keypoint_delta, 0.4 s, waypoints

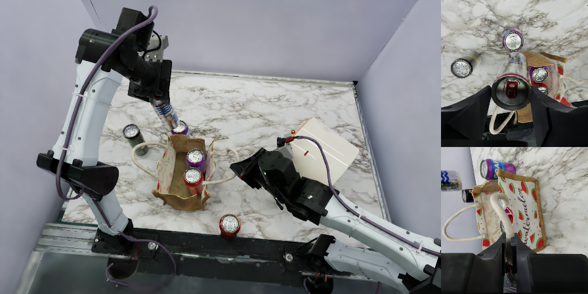R 58 655 296, -43 52 74, 61 77 -18, 9. L -166 537 453, 18 87 46, 98 -10 -19, 53. Camera 855, 1 88 48, 100 -2 0

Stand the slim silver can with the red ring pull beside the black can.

R500500500503503499497496501 L464518546455508501537498487
